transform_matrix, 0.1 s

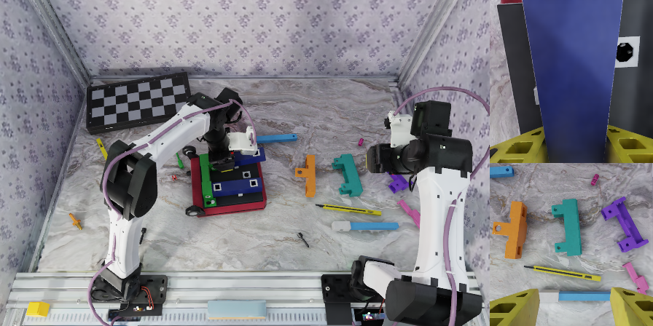R 242 -335 257, 47 1 -88, 2 -100 0, 49. L 336 50 103, 0 -18 -98, -99 -11 2, 30. Camera -170 -2 953, 50 0 -86, 0 -100 0
right matrix: 0.881 0.019 0.472 0.242 0.018 -1.000 0.007 -0.335 0.472 0.003 -0.882 0.257; gripper: 0.049
left matrix: 0.111 -0.994 0.001 0.336 -0.978 -0.109 -0.175 0.050 0.174 0.018 -0.985 0.103; gripper: 0.030

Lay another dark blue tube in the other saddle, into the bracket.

right matrix: 0.881 0.019 0.473 0.242 0.018 -1.000 0.007 -0.335 0.473 0.003 -0.881 0.257; gripper: 0.050
left matrix: 0.118 -0.993 0.014 0.339 -0.982 -0.119 -0.149 0.058 0.150 0.004 -0.989 0.102; gripper: 0.017
